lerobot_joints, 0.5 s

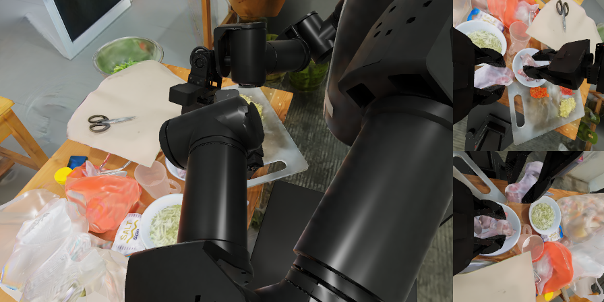R joints -27 -7 56 -107 42 69 75, 362 103 73, 6 47 -88, 99 -10 1, 41. L joints -43 67 -66 -143 86 66 36, 271 148 95, 29 -26 -92, -85 -51 -12, 45. Camera 115 524 715, 21 -58 -78, -94 -34 0
{"right_j1.pos": -27.2, "right_j2.pos": -7.1, "right_j3.pos": 56.3, "right_j4.pos": -106.5, "right_j5.pos": 41.5, "right_j6.pos": 68.9, "right_j7.pos": 75.1, "right_grip.pos": 44, "left_j1.pos": -43.4, "left_j2.pos": 67.2, "left_j3.pos": -66.0, "left_j4.pos": -142.5, "left_j5.pos": 86.1, "left_j6.pos": 65.8, "left_j7.pos": 35.6, "left_grip.pos": 49}

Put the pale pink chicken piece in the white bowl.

{"right_j1.pos": -27.3, "right_j2.pos": -8.1, "right_j3.pos": 57.0, "right_j4.pos": -105.1, "right_j5.pos": 36.1, "right_j6.pos": 68.1, "right_j7.pos": 70.0, "right_grip.pos": 59, "left_j1.pos": -43.4, "left_j2.pos": 67.2, "left_j3.pos": -66.0, "left_j4.pos": -142.5, "left_j5.pos": 86.1, "left_j6.pos": 65.8, "left_j7.pos": 35.6, "left_grip.pos": 39}
